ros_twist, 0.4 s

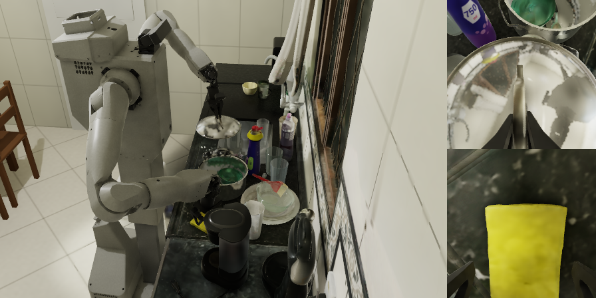R 356 -253 51, -15 8 -98, 47 88 0, 89. L 324 276 230, 29 -51 -81, -88 -48 0, 13. Camera 646 -1518 1281, -14 81 -56, 99 16 0

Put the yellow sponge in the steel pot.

right_twist: {linear: {x: -0.001, y: 0.000, z: -0.036}, angular: {x: 0.00, y: 0.00, z: -0.01}}
right_gripper: {position: 0.090}
left_twist: {linear: {x: 0.000, y: 0.000, z: 0.000}, angular: {x: 0.00, y: 0.00, z: 0.00}}
left_gripper: {position: 0.000}
